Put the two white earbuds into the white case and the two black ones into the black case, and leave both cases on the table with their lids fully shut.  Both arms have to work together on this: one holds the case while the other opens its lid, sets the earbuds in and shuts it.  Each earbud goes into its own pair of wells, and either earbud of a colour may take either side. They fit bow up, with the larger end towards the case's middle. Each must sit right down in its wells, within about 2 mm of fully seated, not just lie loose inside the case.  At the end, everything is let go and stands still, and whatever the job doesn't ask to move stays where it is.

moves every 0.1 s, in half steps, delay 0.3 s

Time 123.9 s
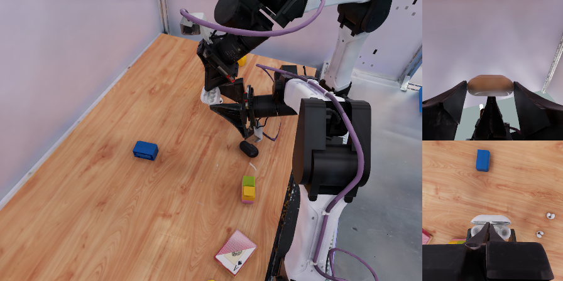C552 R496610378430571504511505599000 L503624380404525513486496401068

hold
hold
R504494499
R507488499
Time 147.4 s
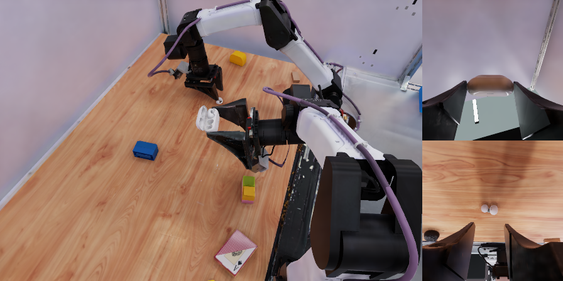C552 R503666431520598493532500595046 L502613350404525513486497401068

R496520501
R494534499
R496548501
R496548501
R494542502
R493526501
R494516502
R496512501
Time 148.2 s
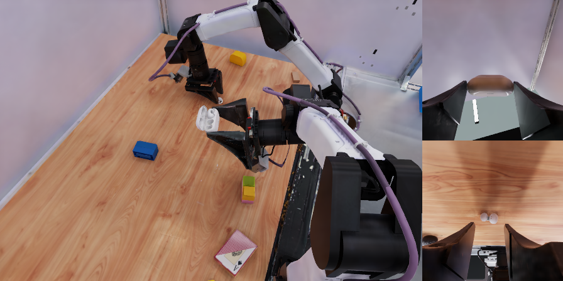C552 R504671431521598493532500595047 L502613350404525513486497401068

R498510501
R497510500
R500510500
R500508500
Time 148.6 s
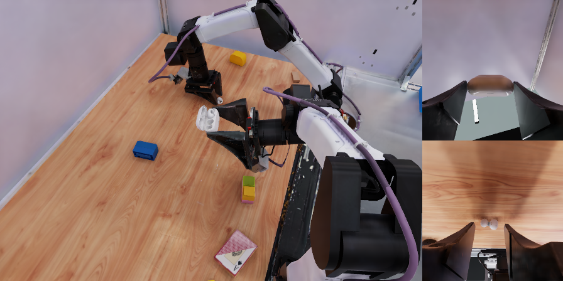C552 R503672431520598493532500595047 L502613350404525513486497401068

R500506500
hold
hold
hold
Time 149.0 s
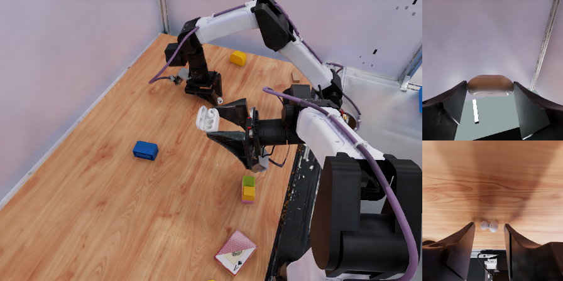C552 R503673431520598493532500595047 L502613350404525513486497401068

hold
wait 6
R500500500500502500485
R500500500500502500485
R500500500500502500489
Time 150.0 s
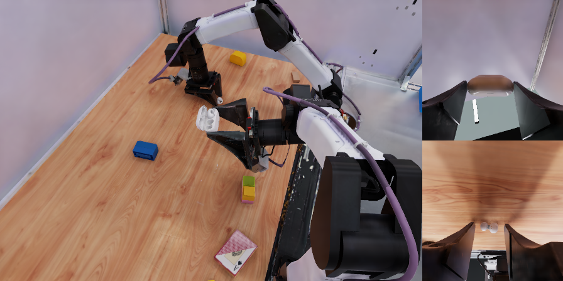C552 R503673431520598494532500595047 L502613350404525513486497401068

hold
hold
hold
R500500500500502500491
